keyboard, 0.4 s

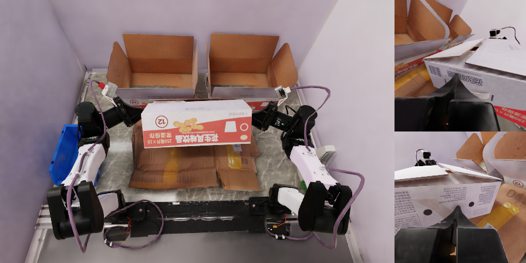R 204 689 470, -89 0 46, 37 59 72, 0. L -163 678 479, 81 -1 58, 48 -55 -68, 0. Camera 943, 3 86 50, 100 -4 0

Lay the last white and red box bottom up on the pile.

R> f11 s3 i15 l7 L> d2 f8 s7 i14 j9
